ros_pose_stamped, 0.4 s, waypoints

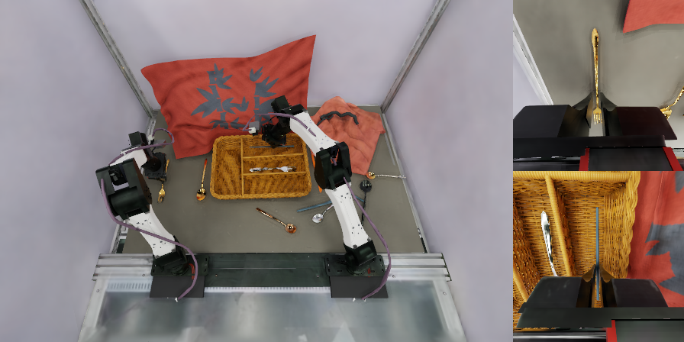R 489 -34 55, 10 50 -86, 99 1 12, 5. L 356 434 23, 33 0 -94, 0 -100 0, 15. Camera -165 -2 963, 50 4 -86, 0 -100 -4
right_pose: {position: {x: 0.4885, y: -0.0340, z: 0.0549}, orientation: {x: -0.666, y: -0.698, z: -0.224, w: 0.141}}
right_gripper: {position: 0.0050}
left_pose: {position: {x: 0.3557, y: 0.4339, z: 0.0231}, orientation: {x: 0.986, y: 0.001, z: 0.170, w: 0.002}}
left_gripper: {position: 0.0149}

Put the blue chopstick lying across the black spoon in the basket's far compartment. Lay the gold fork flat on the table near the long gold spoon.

right_pose: {position: {x: 0.4845, y: -0.0356, z: 0.0388}, orientation: {x: -0.666, y: -0.700, z: -0.211, w: 0.148}}
right_gripper: {position: 0.0000}
left_pose: {position: {x: 0.3564, y: 0.4339, z: 0.0230}, orientation: {x: 0.985, y: 0.000, z: 0.171, w: 0.002}}
left_gripper: {position: 0.0151}
